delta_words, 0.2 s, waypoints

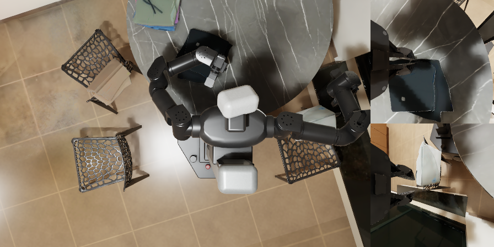R 840 1885 79, 21 92 -34, 91 -6 40, 37. L 157 1907 291, 9 100 4, -89 6 45, 9. Camera 2004, -2 100 -2, 100 2 0

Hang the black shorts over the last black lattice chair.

R right 0 open 1 L left 22 up 46 away 14 ccw 1 tipright 2 close 9
